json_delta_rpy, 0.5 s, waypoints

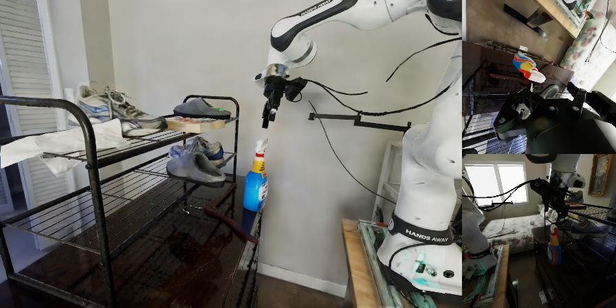R 448 -124 323, -1 45 -90, -39 82 41, 88. Camera 287 674 436, 33 -90 -27, -93 -36 5

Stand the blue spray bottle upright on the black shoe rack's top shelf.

{"arm": {"position": {"x": 10.2, "y": -5.8, "z": -6.8}, "rotation": {"roll": 3.4, "pitch": -24.1, "yaw": 26.6}}}
